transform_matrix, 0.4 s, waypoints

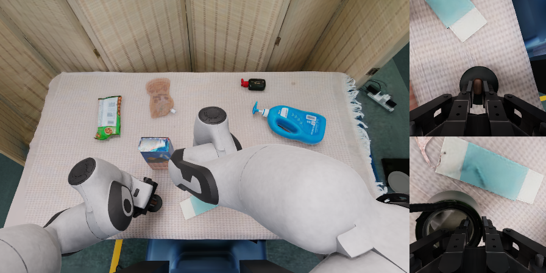R 406 -13 71, -16 9 -98, -64 75 18, 15. L 300 172 75, -7 -23 -97, -95 31 0, 12. Camera 196 -33 857, 41 2 -91, -1 -100 -2
right matrix: -0.749 -0.642 -0.162 0.406 -0.660 0.746 0.093 -0.013 0.061 0.176 -0.983 0.071; gripper: 0.015
left matrix: -0.304 -0.950 -0.075 0.300 -0.922 0.313 -0.227 0.172 0.239 0.000 -0.971 0.075; gripper: 0.012

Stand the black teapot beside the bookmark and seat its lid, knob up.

right matrix: -0.767 -0.625 -0.144 0.412 -0.640 0.761 0.104 -0.002 0.044 0.172 -0.984 0.050; gripper: 0.000
left matrix: -0.299 -0.951 -0.078 0.300 -0.924 0.309 -0.227 0.173 0.240 0.004 -0.971 0.074; gripper: 0.000
